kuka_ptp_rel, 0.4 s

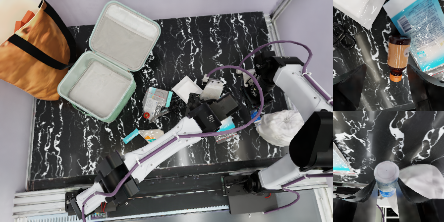R joints -6 112 79 -67 3 -19, 279 -354 59, -17 -3 -98, 24 -97 -1, 28. L joints -62 134 122 -57 -19 -41, 277 -133 91, 46 -13 -88, -30 -96 -1, 67. Camera 146 3 768, 22 -2 -97, -9 -100 0

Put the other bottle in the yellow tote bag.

R: GRIP(0.0)
L: PTP_REL {A1 -0.32, A2 3.79, A3 5.67, A4 -2.40, A5 1.39, A6 0.19}
L: GRIP(67.8)
